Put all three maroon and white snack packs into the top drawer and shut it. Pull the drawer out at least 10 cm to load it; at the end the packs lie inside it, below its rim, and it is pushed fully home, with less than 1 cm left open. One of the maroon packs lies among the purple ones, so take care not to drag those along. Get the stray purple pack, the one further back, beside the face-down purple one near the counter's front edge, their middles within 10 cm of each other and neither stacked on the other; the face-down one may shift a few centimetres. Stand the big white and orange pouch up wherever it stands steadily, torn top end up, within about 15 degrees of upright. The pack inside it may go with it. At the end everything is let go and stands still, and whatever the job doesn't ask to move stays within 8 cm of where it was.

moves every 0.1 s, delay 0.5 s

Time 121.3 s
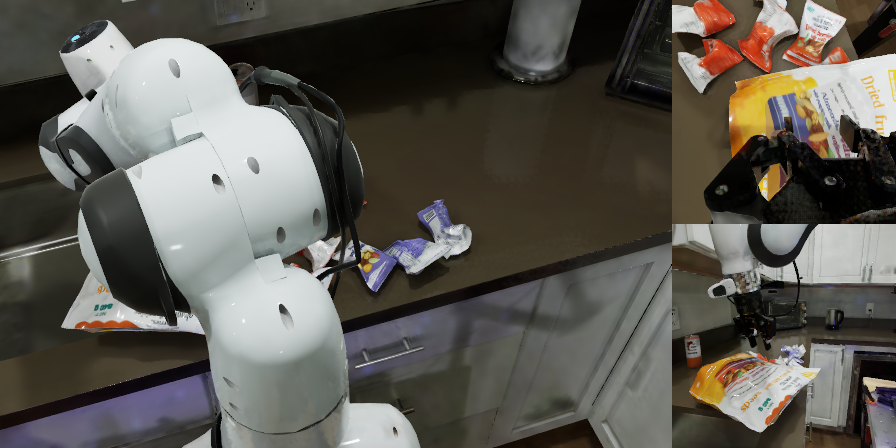C550 R453726443533594499496500400052e483611347

R478496453520502498500
R481496452520502498500
R483497452520502499500
R484498451520502499500
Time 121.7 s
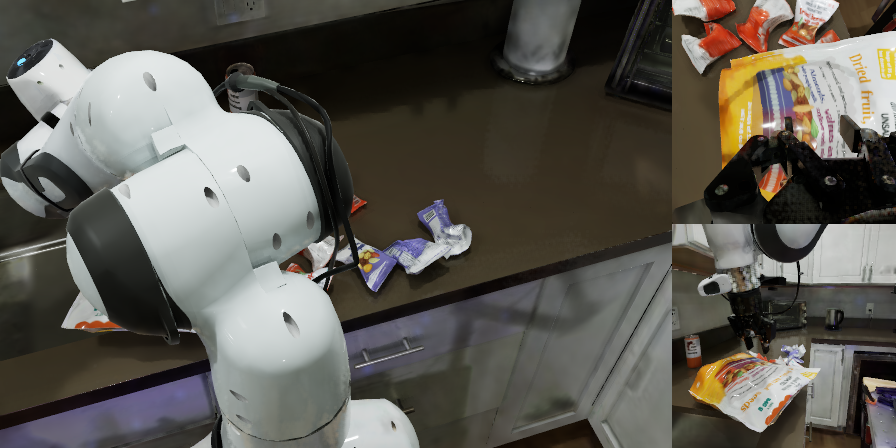C550 R443724437537593507498509400052e481611343

R492498464515502500500
R493498464515501500500
R492498464517502499500
R489499460518502499500
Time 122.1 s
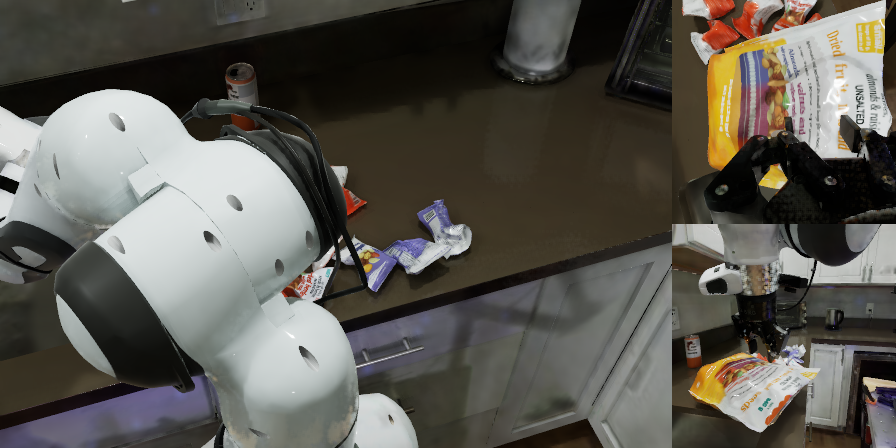C550 R433724426540589523498526404052e481609333

R490505459521502498500
R495508461523502498500
R502511471525502498500
R507512480527502499500
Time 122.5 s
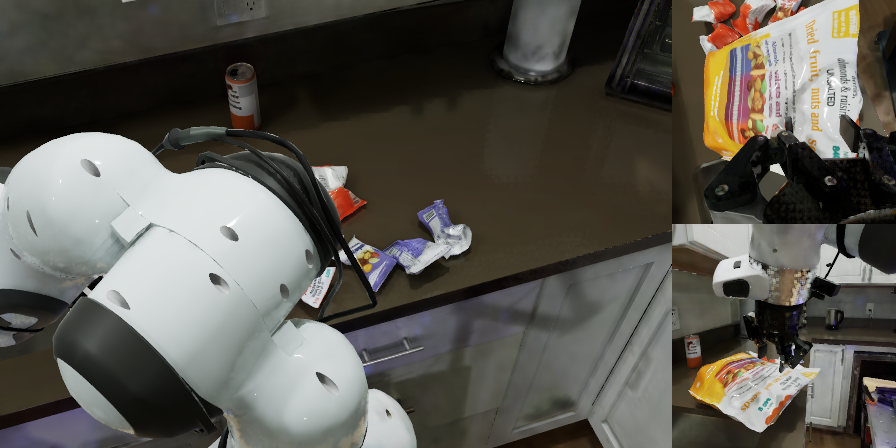C550 R427723415542583536498541409052e482609326

R510515488527503499500
R511518492527503500500
R512521495527503500500
R512524496526502500500
